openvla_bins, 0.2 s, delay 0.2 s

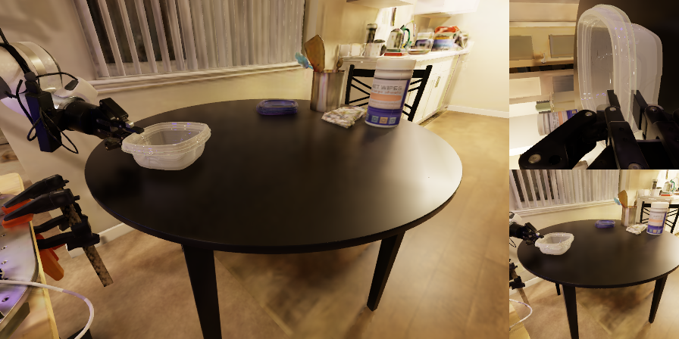R -283 -85 545, 95 31 -9, -22 83 51, 18. Camera 248, -2 -88 -47

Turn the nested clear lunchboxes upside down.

144 116 136 128 128 128 0
